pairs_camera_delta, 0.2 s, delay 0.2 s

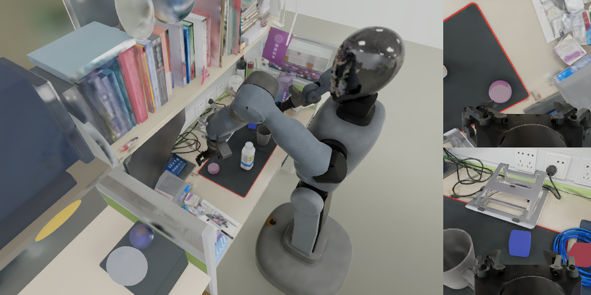R 254 -183 1549, -74 36 57, 13 -76 64, 72. L -60 71 1248, -18 48 86, -87 33 -37, 99. Camera 1158, 0 -65 -76

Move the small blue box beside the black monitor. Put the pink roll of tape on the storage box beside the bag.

R: position x=+0 y=+0 z=+0 rotation rx=-0.1 ry=+0.0 rz=+0.1 grip=-1 | L: position x=+16 y=-1 z=+44 rotation rx=+0.4 ry=+2.5 rz=-1.0 grip=-1
